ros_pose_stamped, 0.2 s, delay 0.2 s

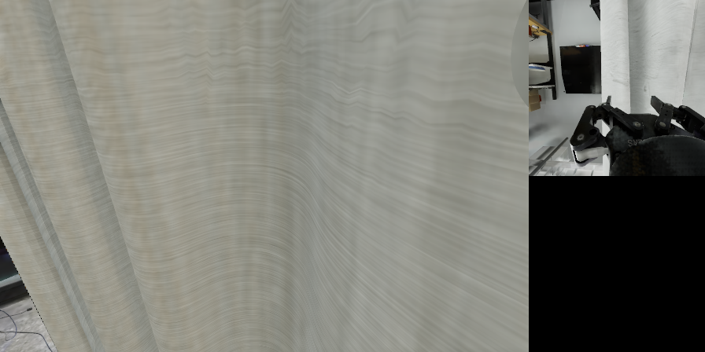R 490 -353 716, 97 8 -21, -8 100 1, 88. Camera 404 704 728, -42 -83 -38, -89 45 0
pose: {position: {x: 0.4904, y: -0.3526, z: 0.7156}, orientation: {x: -0.030, y: 0.779, z: 0.028, w: 0.626}}
gripper: {position: 0.0878}

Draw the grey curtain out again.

pose: {position: {x: 0.4916, y: -0.3539, z: 0.7166}, orientation: {x: -0.029, y: 0.778, z: 0.027, w: 0.627}}
